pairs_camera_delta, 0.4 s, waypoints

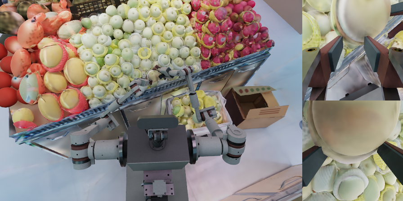R 41 -221 1412, -50 -15 85, -63 -62 -47, 73. L -23 -151 1374, 29 -16 94, 94 26 -24, 34. Camera 2222, -2 -46 -89

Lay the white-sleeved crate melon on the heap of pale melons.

R: position x=-19 y=-7 z=+8 rotation rx=-0.7 ry=-0.3 rz=+0.5 grip=-1 | L: position x=-14 y=-9 z=+10 rotation rx=+0.1 ry=+0.3 rz=-0.1 grip=-1
